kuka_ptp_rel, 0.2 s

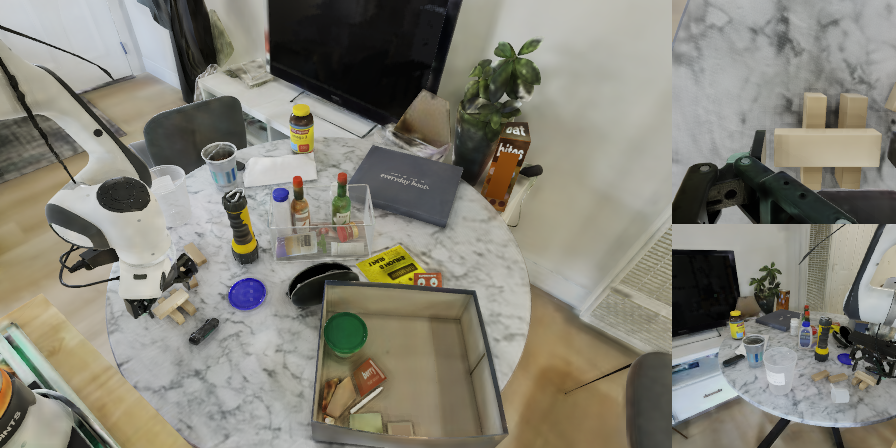R joints 58 24 -31 -156 99 161 23, 298 84 36, 1 16 -99, 100 -4 0, 88. Camera 130 -470 743, 58 40 -71, 58 -81 2

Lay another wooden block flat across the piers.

PTP_REL {A1 0.13, A2 -0.83, A3 -0.13, A4 -0.38, A5 -0.97, A6 0.35, A7 0.85}
GRIP(87.7)
